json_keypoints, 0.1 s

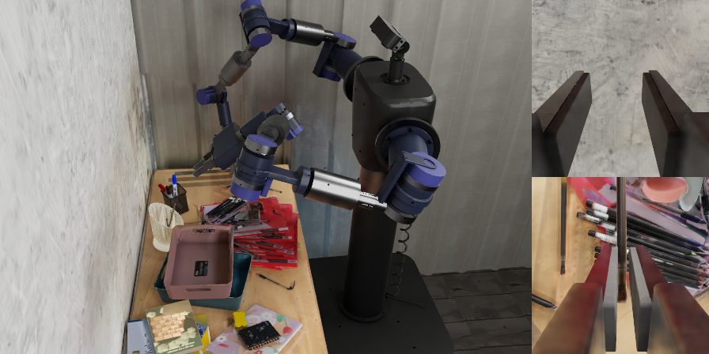R 426 -297 129, -11 36 -93, 44 85 28, 6. L 551 65 389, 79 2 -61, -2 100 0, 28. Camera 492 1497 1333, -9 -82 -56, -99 10 0
{"right": {"points": [439.7, -340.5, 239.8, 420.2, -308.5, 125.1, 431.8, -286.3, 132.3]}, "left": {"points": [456.8, 62.9, 462.5, 550.9, 88.8, 388.7, 552.0, 41.2, 388.8]}}

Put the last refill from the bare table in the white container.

{"right": {"points": [432.2, -326.7, 261.5, 427.5, -287.9, 147.6, 434.3, -270.6, 154.9]}, "left": {"points": [456.0, 61.9, 459.8, 549.8, 87.5, 385.6, 550.7, 40.5, 385.4]}}
